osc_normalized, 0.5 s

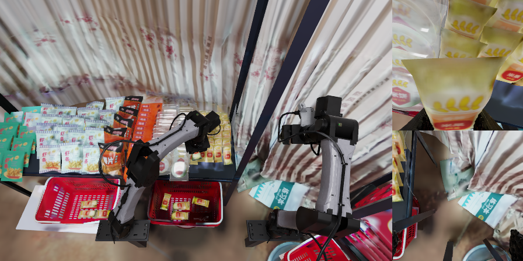R 273 -349 752, 46 1 -89, 1 -100 -1, 94. L 316 14 554, 8 4 -100, 24 -97 -2, 33. Camera -154 32 1415, 56 -2 -83, 0 -100 2

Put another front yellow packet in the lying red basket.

[0.000, 0.000, 0.000, 0.000, 0.000, 0.000, -1.00, -0.019, 0.450, 0.017, 0.000, 0.123, 0.225, 0.37]
